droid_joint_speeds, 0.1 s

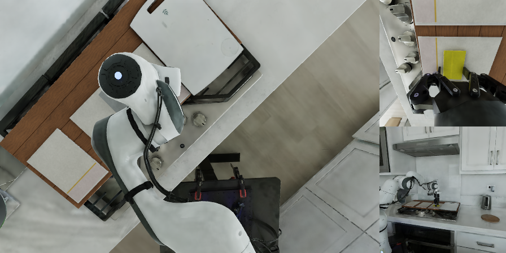R joints 10 29 13 -85 -10 111 74, 646 233 71, -2 -5 -100, 76 65 -5, 67. Camera 620 157 759, -16 -4 -99, -5 -100 4

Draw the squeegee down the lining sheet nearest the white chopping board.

[-0.02, -0.12, -0.01, -0.19, 0.00, 0.08, -0.04, 0.23]
